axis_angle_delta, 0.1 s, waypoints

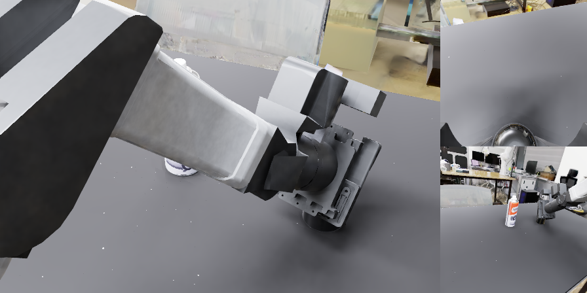R 573 -140 25, 78 -19 -60, -24 -97 0, 48. Camera 75 -237 495, 71 34 -61, 44 -90 0

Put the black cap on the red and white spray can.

position: -0.1 0.2 0.2; rotation: 0.33 0.56 0.76 0.9; gripper: 0.7
